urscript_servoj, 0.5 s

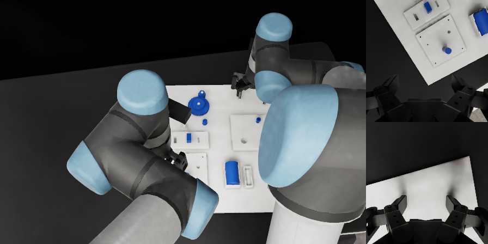R joints -196 -57 101 -134 -90 10, 628 -293 18, 0 0 -100, -45 -89 0, 65. L joints -225 -86 117 -122 -90 -4, 428 14 152, 0 -1 -100, -65 -76 1, 85. Camera 116 16 900, 47 -9 -88, -20 -98 0
servoj([-3.4254, -0.9980, 1.7575, -2.3339, -1.5715, 0.1814]) # right
rq_move(60) # right
servoj([-3.9235, -1.4929, 2.0382, -2.1246, -1.5749, -0.0711]) # left
rq_move(0) # left

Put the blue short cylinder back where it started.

servoj([-4.0301, -1.3302, 2.0463, -2.2911, -1.5737, -0.1776]) # left
